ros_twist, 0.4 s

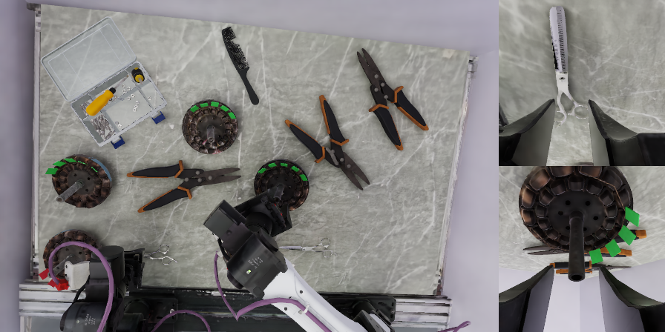R 329 -29 124, 19 -24 -95, 82 58 1, 45. L 153 301 48, 2 16 -99, 100 -2 2, 34. Camera 477 96 804, -10 -8 -99, 5 -100 8

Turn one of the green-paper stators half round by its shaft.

right_twist: {linear: {x: 0.006, y: -0.011, z: -0.032}, angular: {x: -0.04, y: 0.01, z: -0.01}}
right_gripper: {position: 0.036}
left_twist: {linear: {x: 0.149, y: 0.138, z: 0.124}, angular: {x: -0.23, y: -0.29, z: 0.78}}
left_gripper: {position: 0.044}
